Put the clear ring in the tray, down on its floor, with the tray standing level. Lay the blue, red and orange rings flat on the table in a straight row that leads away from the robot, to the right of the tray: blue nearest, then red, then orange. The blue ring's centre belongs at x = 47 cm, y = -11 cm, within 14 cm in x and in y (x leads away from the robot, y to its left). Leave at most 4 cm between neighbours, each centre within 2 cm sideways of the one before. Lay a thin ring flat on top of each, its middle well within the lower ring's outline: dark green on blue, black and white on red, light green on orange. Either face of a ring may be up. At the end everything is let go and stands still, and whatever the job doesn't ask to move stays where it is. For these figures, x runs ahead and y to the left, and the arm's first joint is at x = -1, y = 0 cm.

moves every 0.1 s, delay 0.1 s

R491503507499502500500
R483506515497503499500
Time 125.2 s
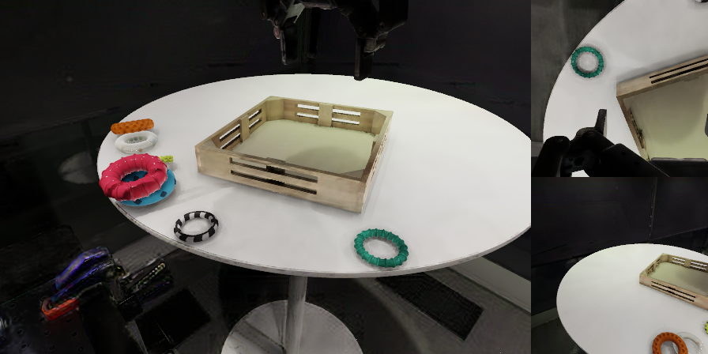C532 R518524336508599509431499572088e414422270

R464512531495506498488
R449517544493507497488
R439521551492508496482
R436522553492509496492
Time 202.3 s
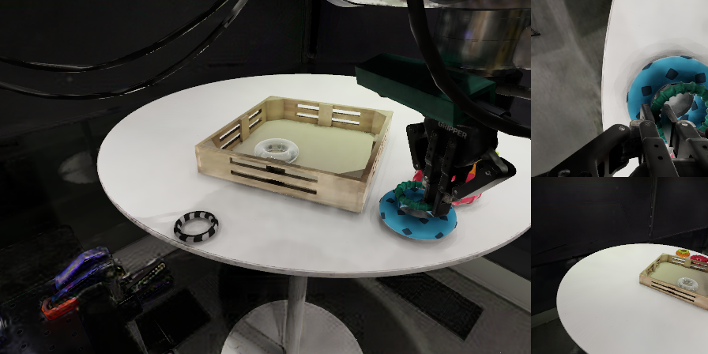C532 R556563330501600501471500596013e460434296

R499501498
R499501498
hold
hold
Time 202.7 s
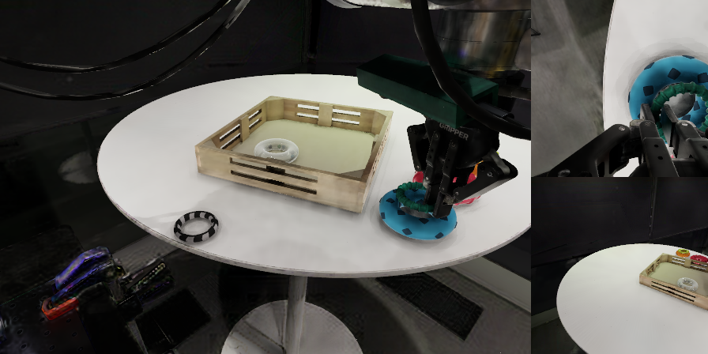C532 R556564330501600500471500596013e461434296

hold
hold
hold
R499500501500500500514
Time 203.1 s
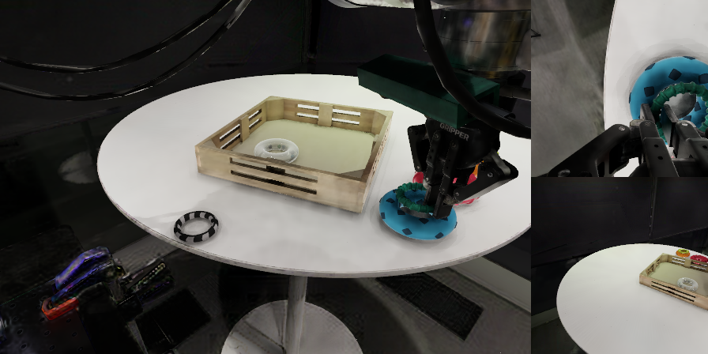C532 R556564330500600500471500596013e461434296

R499501501500500500514
R500501500500500500514
R500501500500500500506
R500494499
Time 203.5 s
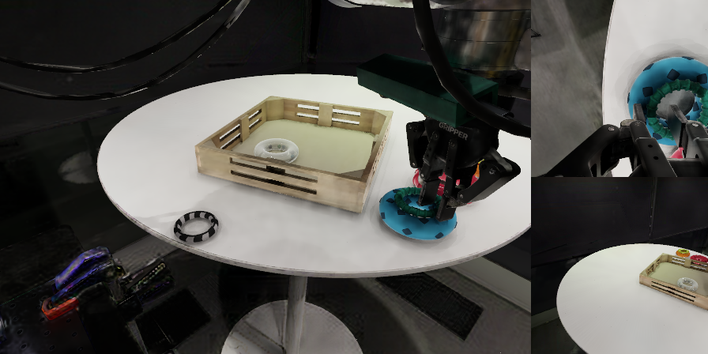C532 R555564330500600500471500596027e461434296

R500486499
R498472500
R496458500
R470458502
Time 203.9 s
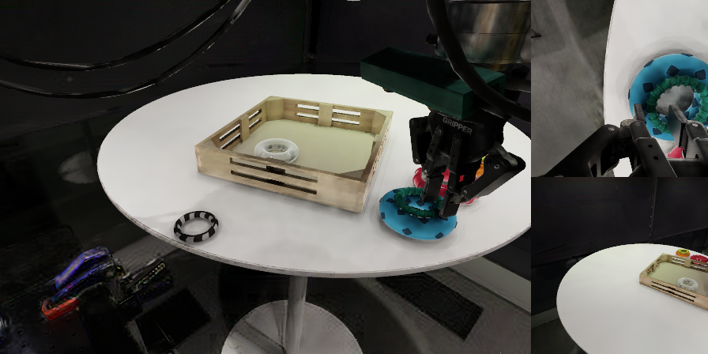C532 R556560330500600500471500596027e458432295

R444463504
R420476505
R405486505
R399492503
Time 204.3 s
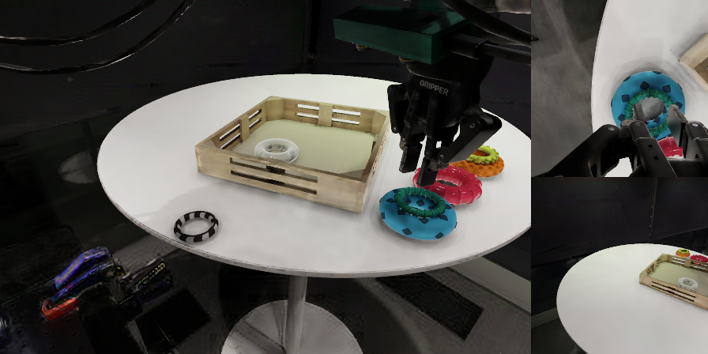C532 R541552334497600501469498595027e447427291

R400494502499502497500
R402495501499502496500
R405495501499502495500
R407497500499502494500
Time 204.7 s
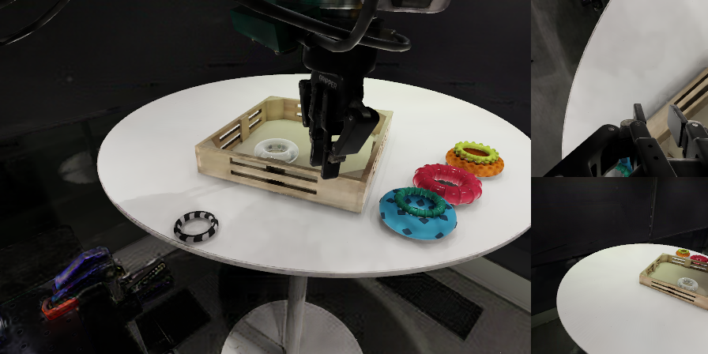C532 R513552337494600500469498595027e431422285

R409499500500502493500
R414513499500502493500
R419526499501502493500
R437530498502503494500
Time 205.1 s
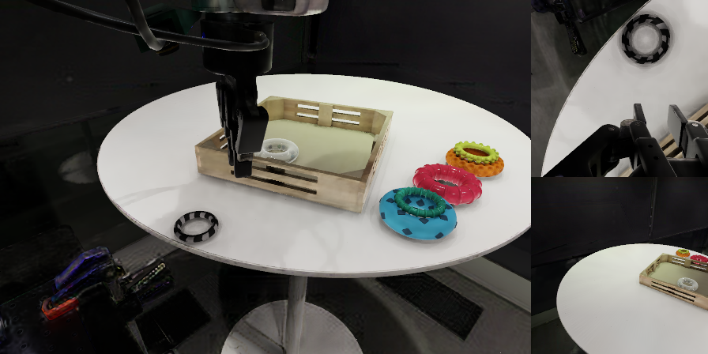C532 R487554340495600498468500595027e417421278

R455528497502503494500
R476517496502503495500
R490507496502504495500
R498501497502504496500
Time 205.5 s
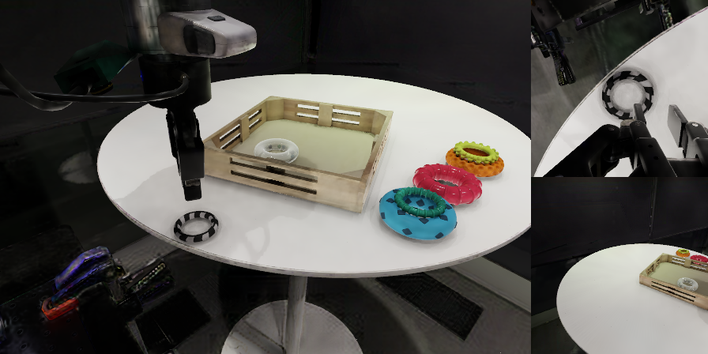C532 R476562339496600498468500595027e413421276

R500498498502503496500
R500498498502503496500
R500498498501503496500
R500499498501502496500
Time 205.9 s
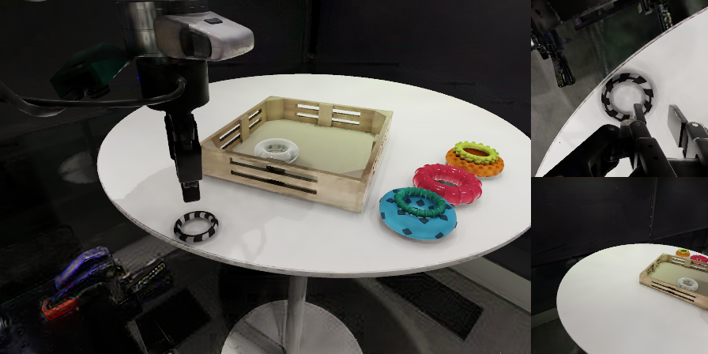C532 R476562339497600499470500595027e413421275

R500499497501501497500
R501500497
R501500497
R502500499
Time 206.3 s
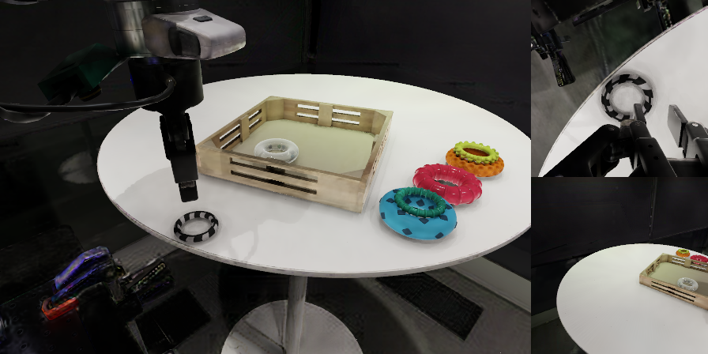C532 R476561339500600501471499596027e411421274

hold
hold
hold
hold
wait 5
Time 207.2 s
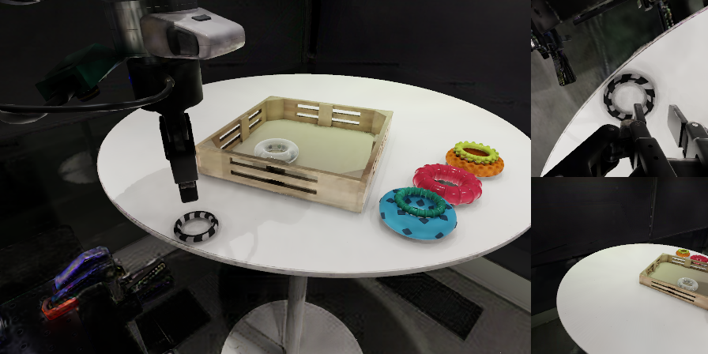C532 R476561339500600500471500596027e411421274

R501512501
R501524502
R500531501
R498533500
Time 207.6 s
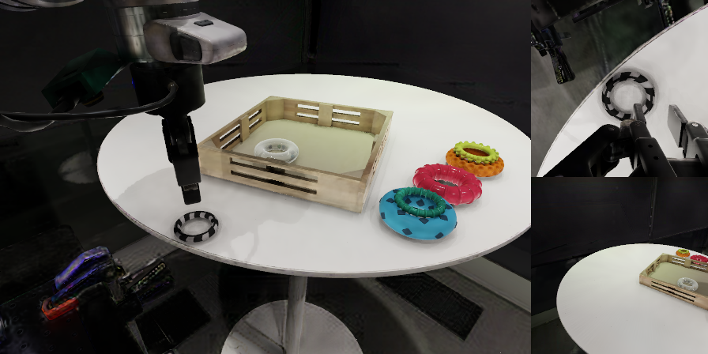C532 R477564339501600501470499595027e414421277

R497527499
R498520499
R499512499
R499507499
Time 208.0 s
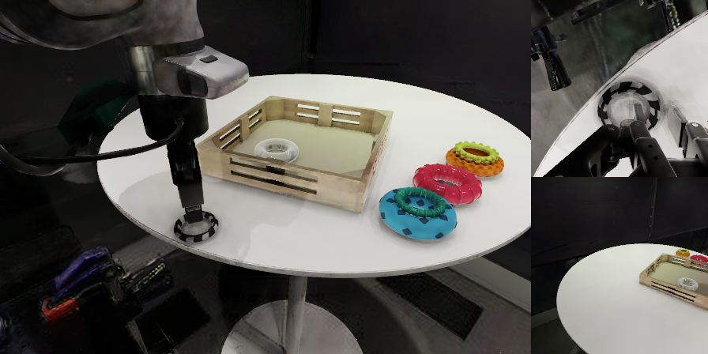C532 R476571339500600500469500595027e420421283

R500504499
hold
hold
hold
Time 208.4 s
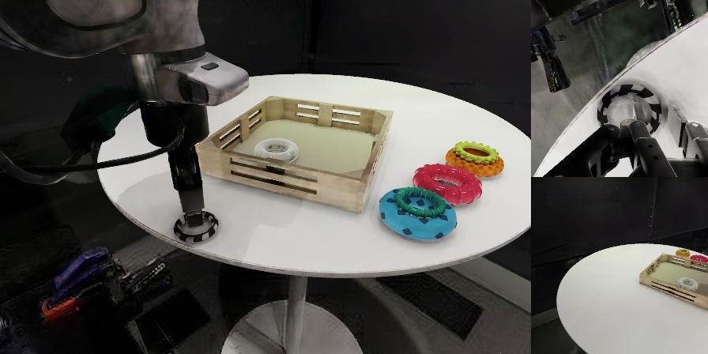C532 R476572339500600500469500595027e422421284

R500501499499502500474
R499501499499501500474
R499501500500501500477
R500501500500500500486
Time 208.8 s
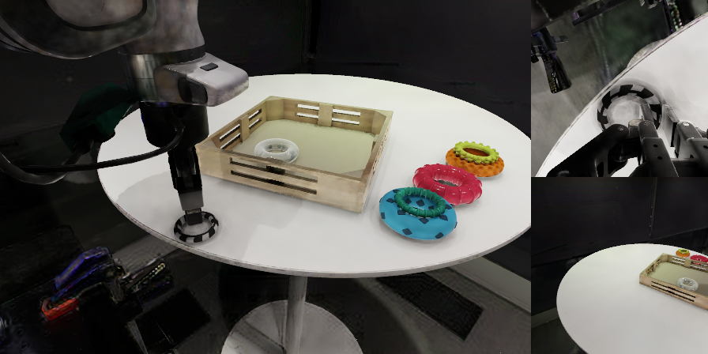C532 R476572339500600500471500596011e422421284

R499492500500500500490
R499482500500500500490
R504468501500500500490
R507455501
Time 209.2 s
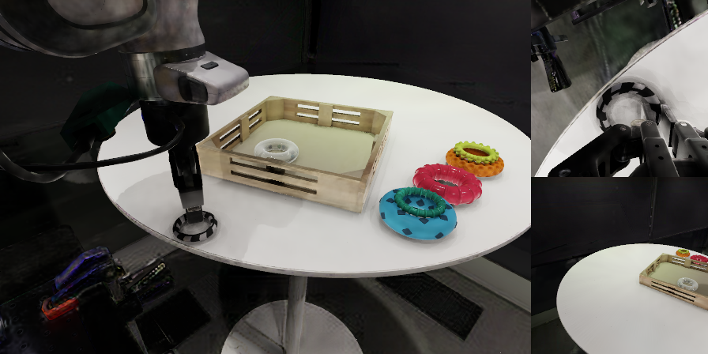C532 R477571339500600500471500596011e420421282

R523444504500497501490
R537439506500494501490
R553449509501491501490
R565462510500489502490
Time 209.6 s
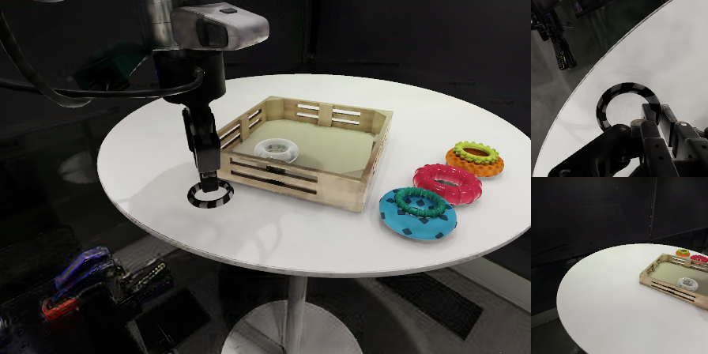C532 R487556342502600500469500595011e417421279

R572479510499488503490
R577492512498487504490
R580502514498486504490
R582506516497486504490
